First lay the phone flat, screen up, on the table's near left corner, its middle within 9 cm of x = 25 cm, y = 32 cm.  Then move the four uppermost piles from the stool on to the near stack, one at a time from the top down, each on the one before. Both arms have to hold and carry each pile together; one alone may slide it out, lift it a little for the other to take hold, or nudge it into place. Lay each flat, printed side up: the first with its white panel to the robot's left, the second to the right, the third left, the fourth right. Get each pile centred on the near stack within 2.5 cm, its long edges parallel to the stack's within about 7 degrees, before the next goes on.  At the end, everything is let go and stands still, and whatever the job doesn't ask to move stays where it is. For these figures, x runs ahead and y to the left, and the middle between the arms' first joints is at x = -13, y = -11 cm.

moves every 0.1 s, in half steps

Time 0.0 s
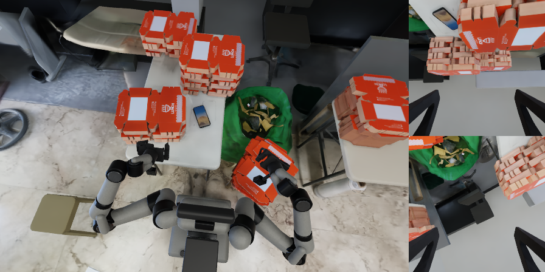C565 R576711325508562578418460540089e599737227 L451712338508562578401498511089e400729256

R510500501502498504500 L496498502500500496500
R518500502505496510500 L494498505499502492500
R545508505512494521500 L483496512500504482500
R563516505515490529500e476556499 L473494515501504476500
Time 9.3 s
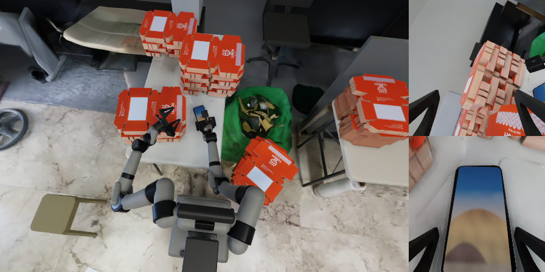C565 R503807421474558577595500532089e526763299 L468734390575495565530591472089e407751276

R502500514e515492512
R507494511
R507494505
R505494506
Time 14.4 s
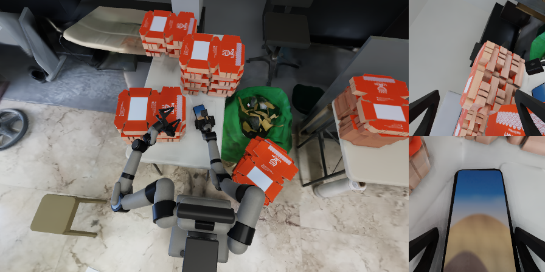C565 R502808424474555579595500531089e529759303 L468734390575495565530591472089e407751276

R500500500
R500504498
hold
R502496500
R502490502
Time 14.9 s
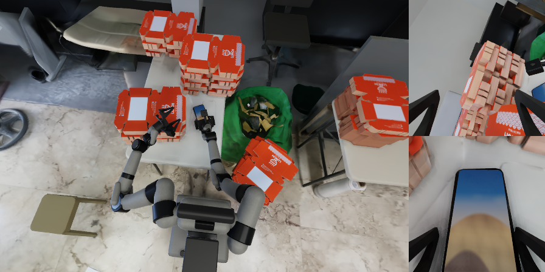C565 R501808424474556579595500531089e529760303 L468734390575495565530591472089e407751276

R502494498
hold
hold
R500506498
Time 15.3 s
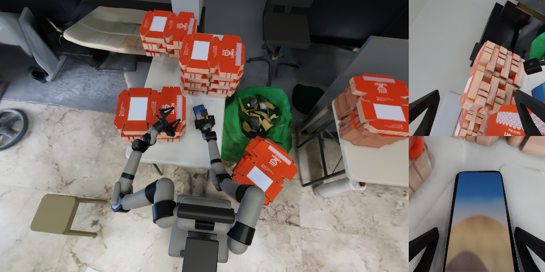C565 R502807424474556579595500531089e529760302 L468734390575495565530591472089e407751276

R500504498
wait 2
R502502500
R506498501
R508496501
R508496501498500498500
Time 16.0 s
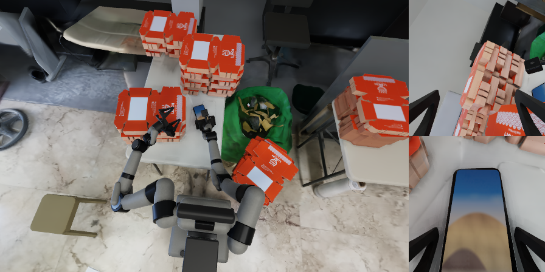C565 R503807423475557578595500531089e529760302 L468734390575495565530591472089e407751276

R502494504
R500494504
R501490506
R498494504
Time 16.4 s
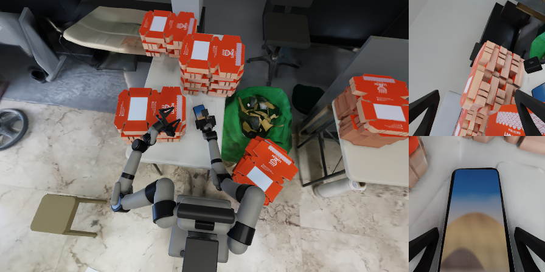C565 R503807424475557578595500530089e530760303 L468734390575495565530591472089e407751276

R500496502
R500492504
R498494502
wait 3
R500506500
R498510502500498500500
R498510504
R502512504
R500508504
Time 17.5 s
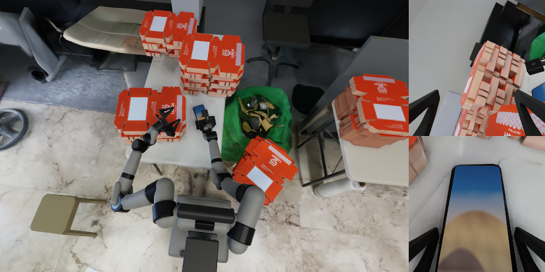C565 R503809424474558578595500532089e530759304 L468734390575495565530591472089e407751276

R500508504
R502508504
R502510502
R504512502e511494507
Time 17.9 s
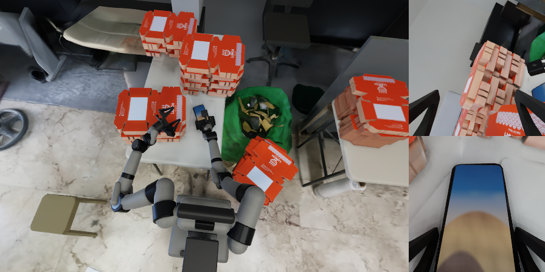C565 R502810425473557578595500532089e530758305 L468734390575495565530591472089e407751276

R500500500
R500500500500500500500
hold
hold
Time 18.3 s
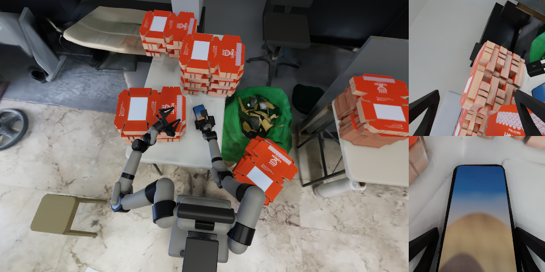C565 R502810425473557578595500533089e531757305 L468734390575495565530591472089e407751276

hold
hold
R502500500
R502500500500500500460
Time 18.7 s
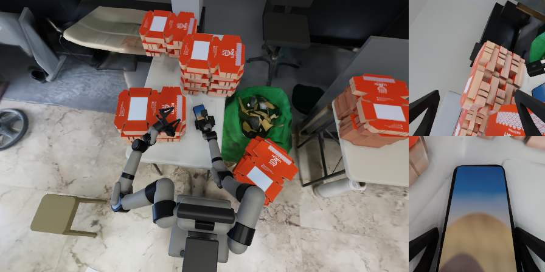C565 R502810425473557578595500533087e531757305 L468734390575495565530591472089e407751276

R502500500500500500460
R502500500500500500460
R502500500500500500460
R502500500500500500460
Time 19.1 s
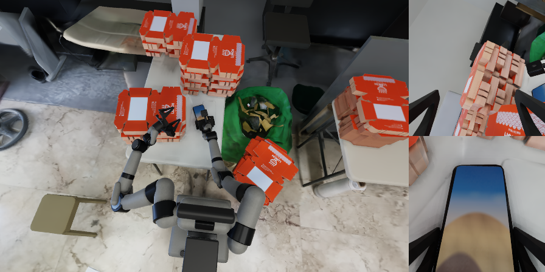C565 R502810425473556578595501533084e531757305 L468734390575495565530591472089e407751276

R499498492498500498490
R496494486496500498490
R504468485500500500490
R515444488506498499490
